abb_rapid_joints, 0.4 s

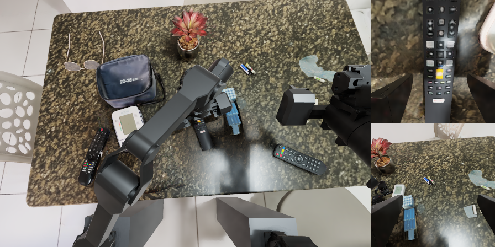R joints -1 69 74 -44 -1 1, 350 -251 291, 78 1 -62, 0 -100 -3, 85. L joints -37 138 122 -74 0 -56, 373 -32 37, -1 -1 -100, 33 -94 0, 63. Camera 178 -3 655, 28 2 -96, 0 -100 -2
T_ROB_R: MoveAbsJ [-0.6,68.9,74.4,-44.0,-1.3,0.8], vmax, fine, tool0;
T_ROB_R: g_MoveTo 85.2;
T_ROB_L: MoveAbsJ [-36.7,138.0,122.0,-74.0,0.4,-56.4], vmax, fine, tool0;
T_ROB_L: g_MoveTo 62.8;

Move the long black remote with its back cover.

T_ROB_L: MoveAbsJ [-36.8,139.1,119.4,-70.8,0.3,-56.4], vmax, fine, tool0;
T_ROB_L: g_MoveTo 40.4;
